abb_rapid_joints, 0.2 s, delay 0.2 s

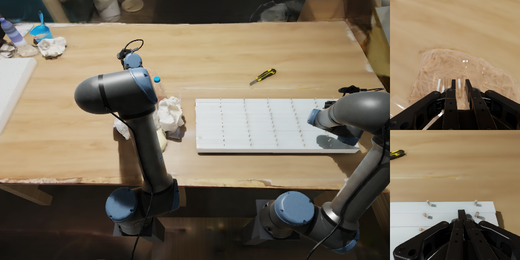R joints -118 -124 -115 11 110 -22, 584 -661 56, 71 1 -71, 1 -100 0, 0. L joints -74 -125 -100 -8 99 -13, 752 424 88, 53 32 -79, 52 -86 0, 19. Camera -191 29 1043, 52 2 -86, 2 -100 -1
T_ROB_R: MoveAbsJ [-117.8,-124.4,-114.6,10.6,109.9,-21.7], vmax, fine, tool0;
T_ROB_R: g_MoveTo 0.0;
T_ROB_L: MoveAbsJ [-74.0,-124.7,-100.3,-8.1,99.4,-12.8], vmax, fine, tool0;
T_ROB_L: g_MoveTo 19.2;

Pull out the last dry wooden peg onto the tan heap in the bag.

T_ROB_L: MoveAbsJ [-77.9,-119.0,-94.8,-23.4,98.0,-13.7], vmax, fine, tool0;
T_ROB_L: g_MoveTo 19.6;
